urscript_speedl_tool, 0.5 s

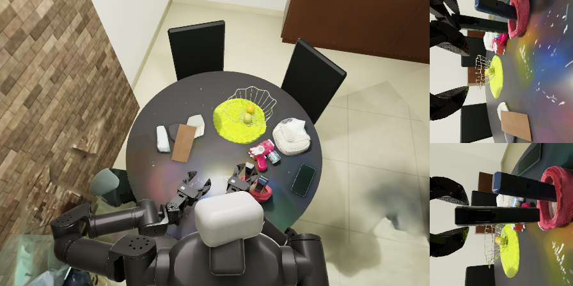R 151 1113 434, 44 41 80, -89 7 46, 43. L -60 1135 400, 42 50 76, -87 -1 50, 61. Camera 1364, 0 89 45, 100 0 0

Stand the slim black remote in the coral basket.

speedl(in_tool([0.011, -0.021, 0.002, 0.00, 0.00, 0.00]), a=5) # right
rq_move(255) # right
speedl(in_tool([0.000, 0.000, 0.000, 0.00, 0.00, 0.00]), a=5) # left
rq_move(84) # left
